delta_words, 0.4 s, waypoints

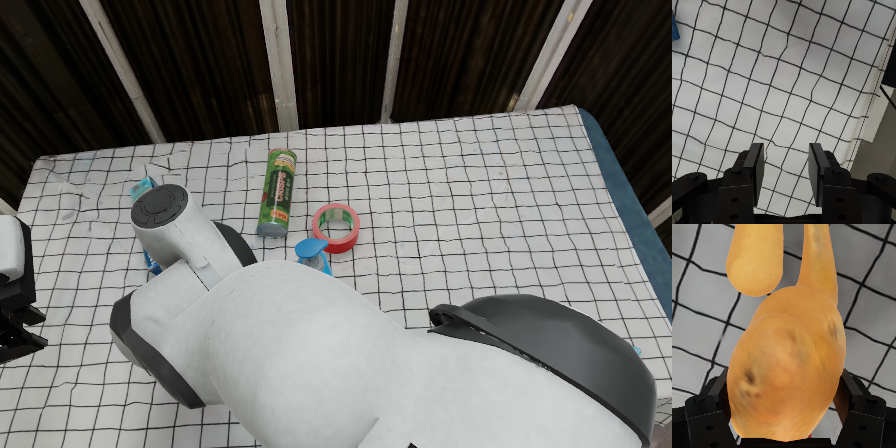R -205 760 275, 1 100 0, -90 0 -43, 57. L -381 539 160, 0 100 0, 39 0 -92, 28. Camera 851, 0 87 50, 100 0 0

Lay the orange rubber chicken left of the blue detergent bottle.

R right 1 down 18 near 25 tipaway 0 close 39 L close 1
